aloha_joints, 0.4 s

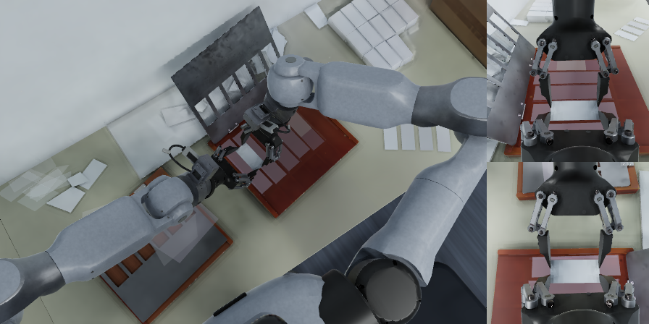R joints -146 -23 97 103 26 -18 -66, 389 -236 75, -6 34 -94, 99 15 -1, 74. L joints -22 -69 82 -102 -80 20 -5, 386 -215 78, 11 -74 -67, -99 -15 0, 74. Camera 107 -22 1222, 23 -15 -96, -55 -84 0
[-0.390, -1.197, 1.426, -1.782, -1.389, 0.355, -0.087, 0.83, -2.544, -0.399, 1.700, 1.801, 0.459, -0.310, -1.154, 0.83]

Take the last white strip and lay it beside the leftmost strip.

[-0.391, -1.199, 1.425, -1.781, -1.390, 0.355, -0.089, 1.00, -2.544, -0.399, 1.700, 1.801, 0.459, -0.310, -1.154, 0.70]
